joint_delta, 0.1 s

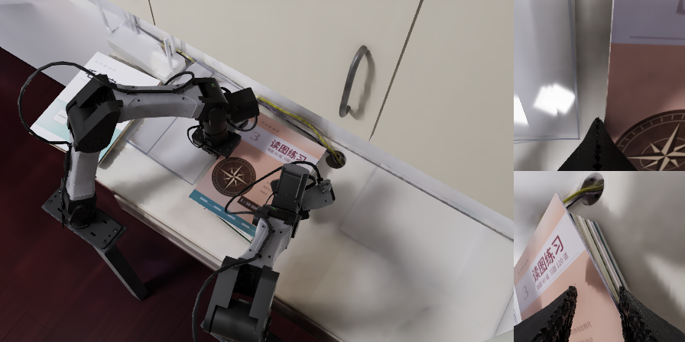R joints 17 77 36 -6 -1 59, 334 -148 76, 64 21 -74, -46 -67 -59, 41. L joints -32 111 85 -63 0 -35, 309 61 65, 1 0 -100, 5 -100 0, 0. Camera -168 -391 1266, 37 26 -89, 58 -82 0

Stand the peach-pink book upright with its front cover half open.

R509481498504496500499 L495501503505504496500
